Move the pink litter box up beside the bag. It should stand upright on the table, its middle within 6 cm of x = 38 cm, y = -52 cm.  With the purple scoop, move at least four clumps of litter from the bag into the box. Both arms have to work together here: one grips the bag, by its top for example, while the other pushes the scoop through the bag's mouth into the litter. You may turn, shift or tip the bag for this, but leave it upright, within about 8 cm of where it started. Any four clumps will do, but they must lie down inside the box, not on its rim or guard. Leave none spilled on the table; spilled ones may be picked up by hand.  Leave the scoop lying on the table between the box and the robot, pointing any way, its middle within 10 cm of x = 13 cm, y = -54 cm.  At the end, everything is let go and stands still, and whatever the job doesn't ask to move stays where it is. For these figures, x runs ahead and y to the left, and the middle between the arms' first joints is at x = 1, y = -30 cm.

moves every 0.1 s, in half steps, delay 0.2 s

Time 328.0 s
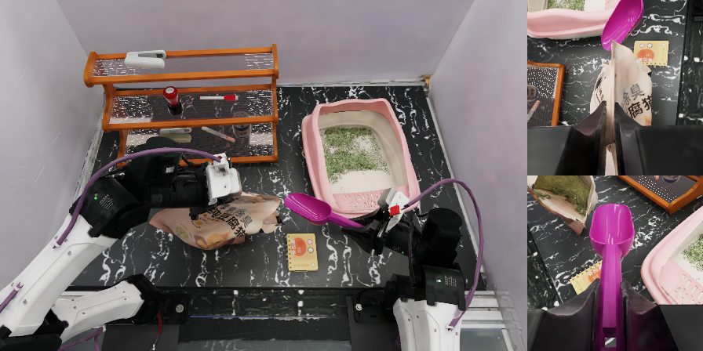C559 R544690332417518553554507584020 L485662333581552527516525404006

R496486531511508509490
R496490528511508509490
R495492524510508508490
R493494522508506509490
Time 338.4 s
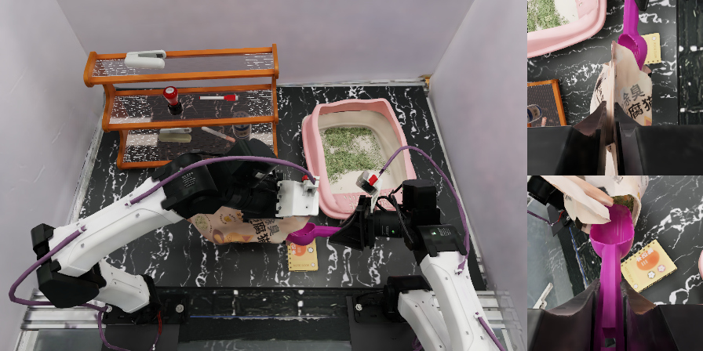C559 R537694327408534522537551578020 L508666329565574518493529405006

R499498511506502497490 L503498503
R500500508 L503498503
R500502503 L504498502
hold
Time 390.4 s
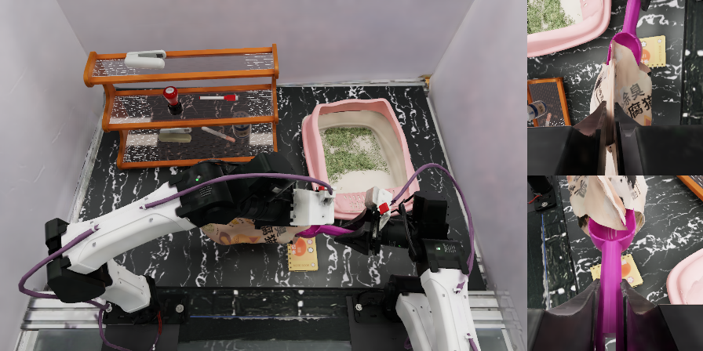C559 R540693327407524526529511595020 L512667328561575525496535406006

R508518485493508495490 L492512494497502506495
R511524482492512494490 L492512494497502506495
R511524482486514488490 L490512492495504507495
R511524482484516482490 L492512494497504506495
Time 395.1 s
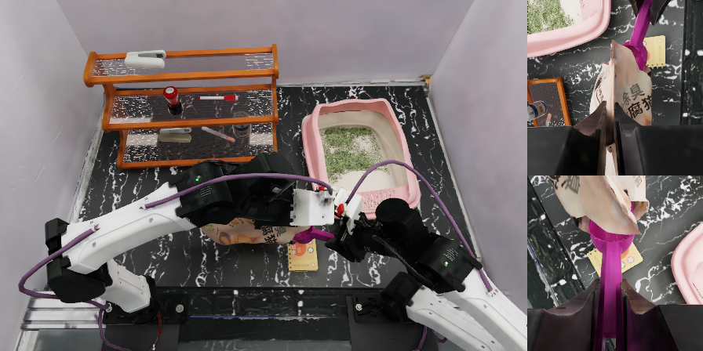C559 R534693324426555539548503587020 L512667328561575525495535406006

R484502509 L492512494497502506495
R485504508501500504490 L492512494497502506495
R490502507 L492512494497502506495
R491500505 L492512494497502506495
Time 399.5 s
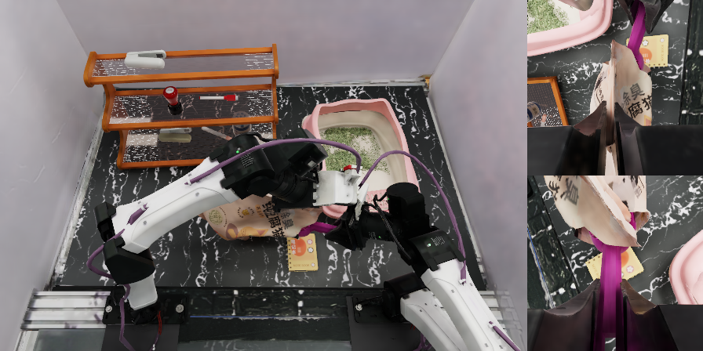C559 R535698331417546531544519588020 L519669335551584519494525403006

R493488501507492507490
R493488501507494507490
R493488501507494507490
R493490501505494506490
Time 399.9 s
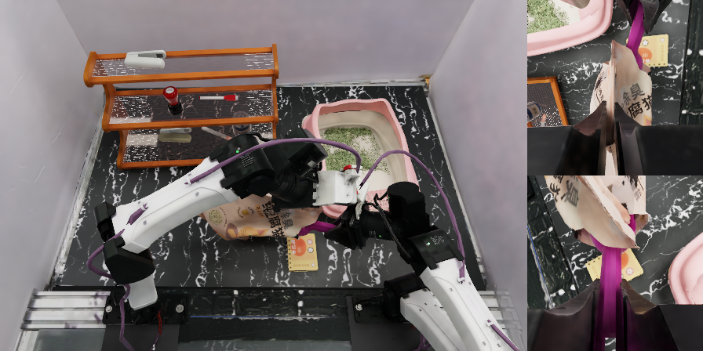C559 R535698331416544531542519588020 L519669335551584519494525403006

R493490501505494506490
R496492498504496504490
R496496498
R493498498
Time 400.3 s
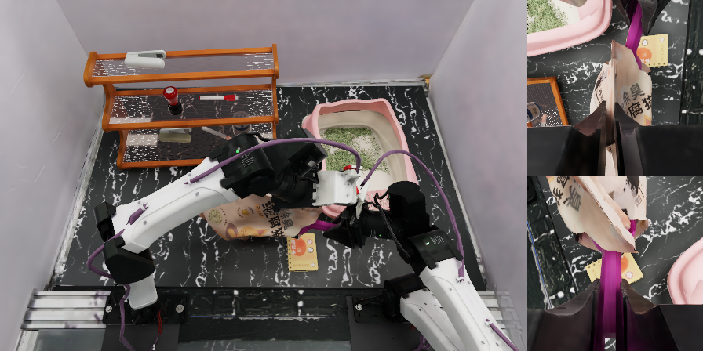C559 R534697332414542530541519589020 L519669335551584518494525403006

R500500500500500500490
R500500500
hold
hold
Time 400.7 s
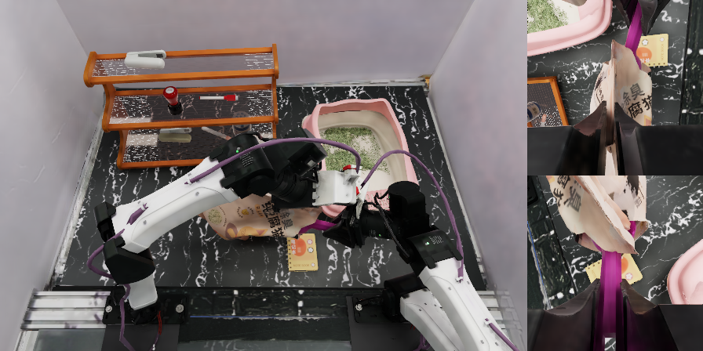C559 R534697332414541530540518590020 L519669335551584518494525403006

hold
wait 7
R500500500501496504490
R499500501501492510490
R500502503502490514490
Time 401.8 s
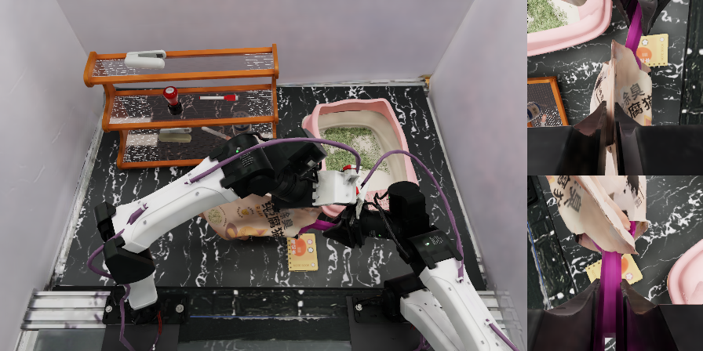C559 R534697332414541530541518590020 L519669335551584518494525403006

R499504501502486517490
R497502503502486517490
R496502504502486517490
R493502504505484517490
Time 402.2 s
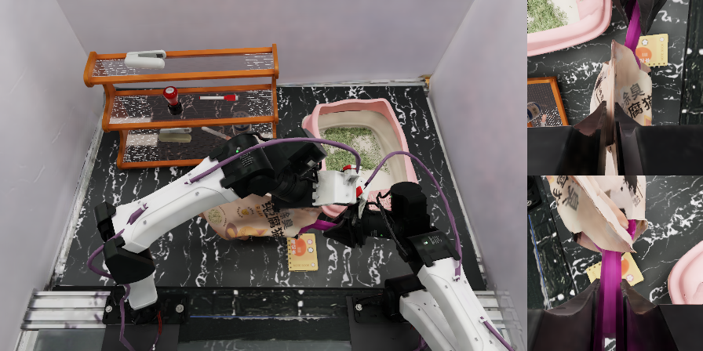C559 R535698332412537529539522590020 L519669335551584518494525403006

R490504504505484517490
R490502504506484516490 L504498499
R493500504506486516490 L506498497
R494496503506488516490 L506498497
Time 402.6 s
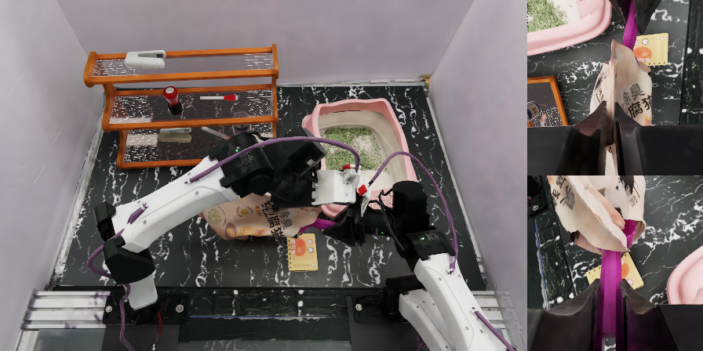C559 R534700334409532526534524591020 L518670335551584518494524403006

R496496501506488516490 L506498497
R494498505506488516490 L506498497
R491498505505490514490 L506498497
R488500508503490516490 L506498497
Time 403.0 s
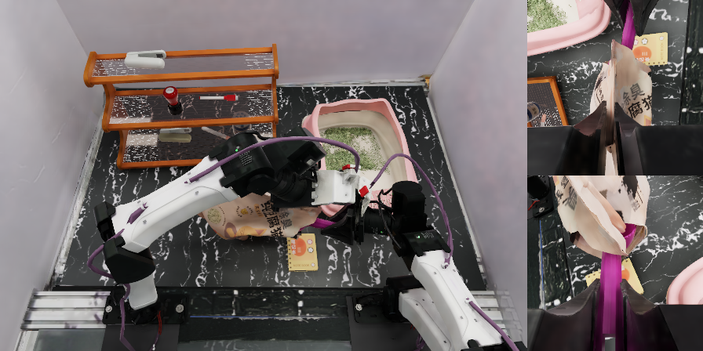C559 R533701334406525522528524593020 L518670335551584518493524403006

R491498508503492516490 L506498497
R493496507504494513490 L506498497
R497494506505496512490 L506498497
R496492504505496512490 L506498497
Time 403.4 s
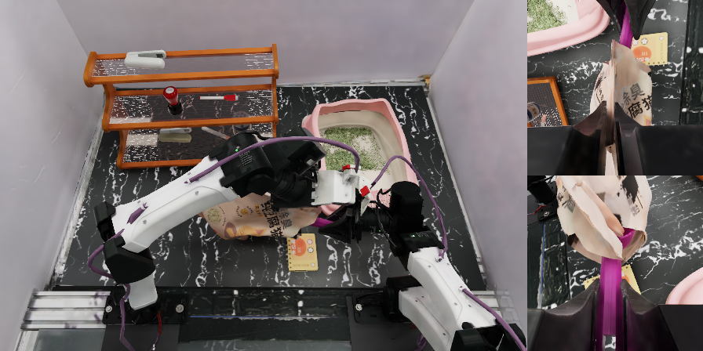C559 R532702336404519519524524594020 L518670335551584517493524403006

R494494503505498512490 L506498497
R493498501504498510490 L506498497
R493500498504498510490 L506498497
R493500501501498507490 L506498497
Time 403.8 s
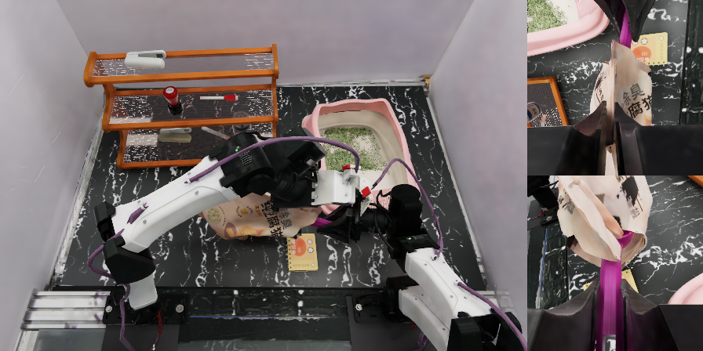C559 R531703336403514519522524594020 L518670335551584517493524403006

R494498500 L506498497
R496494501 L506498497
R499496501 L506498497
R500500500 L506498497
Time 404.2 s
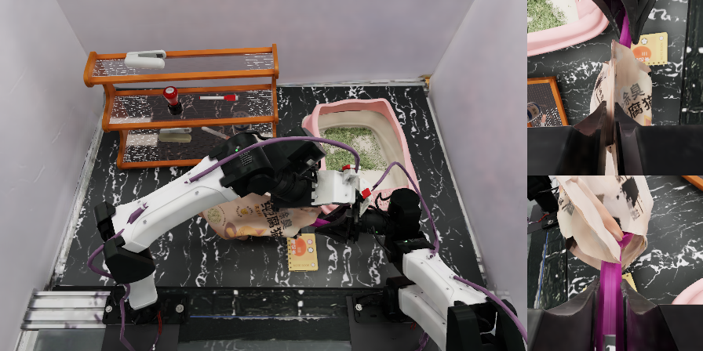C559 R530703336402511518521525595020 L518670335551584517493524403006

L506498497
L506498497
L506498497
L506498497
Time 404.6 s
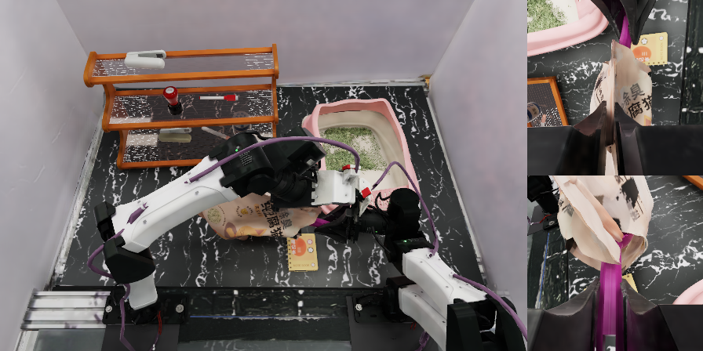C559 R530703336402511518520526594020 L518670335551584517493524403006

L506498497
L506498497
L506498497
L506498497
L504498499
L506498497
L506498497
L506498497
R507502493496502496490 L504496499500498494495
R513502488493504490490 L501492499502498493495
R515498484496504487490 L496490498502498490495
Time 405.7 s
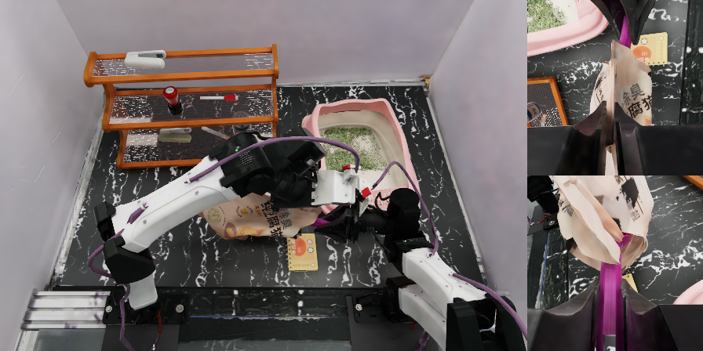C559 R530703336402511518520526594020 L518670335551584517493524403006

R516492488501506486490 L489488497503498489495
R516498491501508486490 L485486495504498486495
R517504492501508486490 L483482496505498485495
R516504494501510486490 L482482498505498485495
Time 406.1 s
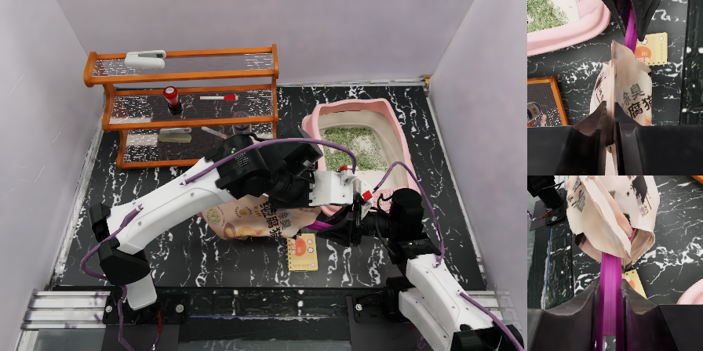C559 R531702333403514518521524595020 L517669335552583518493525403006

R517502495504510486490 L479482498505498485495
R516498497505510485490 L477480499505498482495
R517494498505508485490 L476480500505498482495
R516488499505508485490 L474480502505498482495
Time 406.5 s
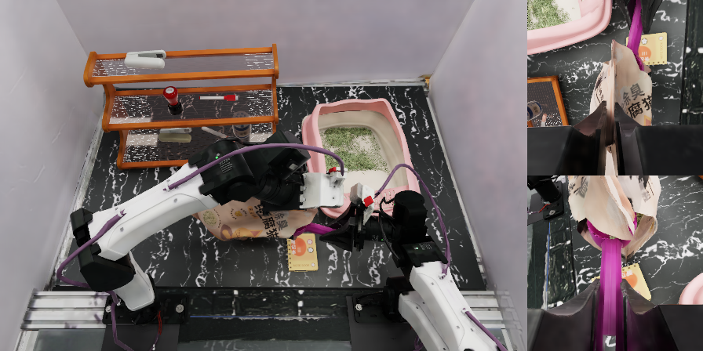C559 R532701331404518520523521595020 L514668333556580520495527404006

R516488499505508485490 L476480503505498482495
R514488498505506485490 L477480502505498482495
R514488498505506485490 L480482502505496485495
R513490499505504487490 L483484502505496485495
